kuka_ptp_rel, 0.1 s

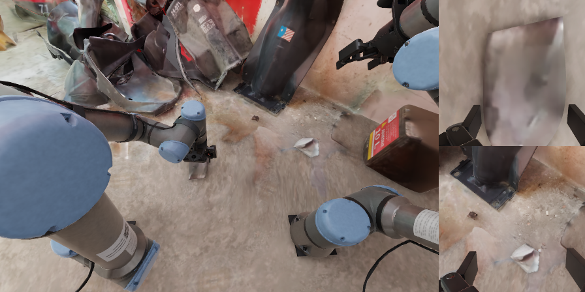R joints -73 -54 -111 -77 83 15, 373 -407 425, 49 1 -87, -1 -100 -2, 88. L joints -115 -98 -133 -39 90 159, 312 55 11, 0 0 -100, 9 100 0, 87. Camera -110 6 749, 56 -5 -83, -4 -100 3

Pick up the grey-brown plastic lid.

L: PTP_REL {A1 0.00, A2 -0.26, A3 -0.03, A4 0.29, A5 0.00, A6 0.07}
